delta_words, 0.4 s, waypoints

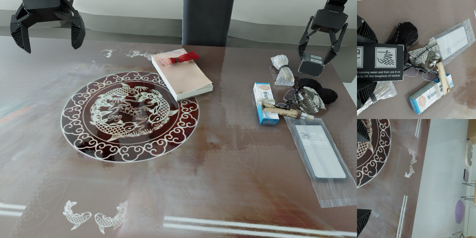R -277 302 453, 15 58 -80, -98 0 -18, 94. L 411 426 618, -30 75 -59, -89 0 45, 58. Camera 493, 0 75 66, 100 -1 0

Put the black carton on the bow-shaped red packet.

L left 65 up 23 away 12 tipaway 1 cw 6 tipright 2 close 7
